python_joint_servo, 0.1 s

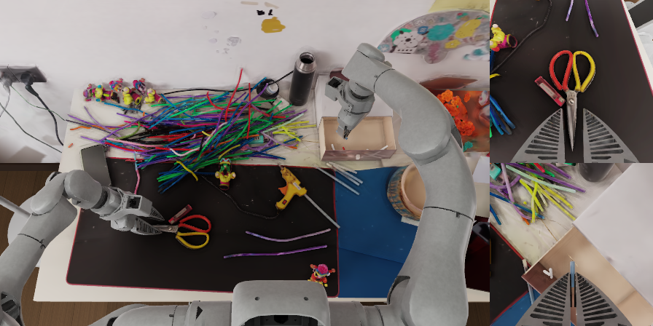R joints 49 -20 -132 -55 76 -58 40, 584 -253 79, -2 -3 -100, 72 -69 0, 5. L joints 86 79 -16 -109 -11 2 -71, 308 312 42, -4 -42 -90, -99 10 0, 30. Camera -15 40 1256, 39 1 -92, 0 -100 -1
right.servo_j([0.859, -0.357, -2.310, -0.964, 1.329, -1.017, 0.702])
right.gripper.move(0.005)
left.servo_j([1.501, 1.374, -0.279, -1.895, -0.195, 0.037, -1.239])
left.gripper.move(0.030)

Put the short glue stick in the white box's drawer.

right.servo_j([0.762, -0.317, -2.310, -0.871, 1.320, -0.971, 0.695])
right.gripper.move(0.000)
left.servo_j([1.501, 1.373, -0.279, -1.895, -0.195, 0.037, -1.239])
left.gripper.move(0.031)
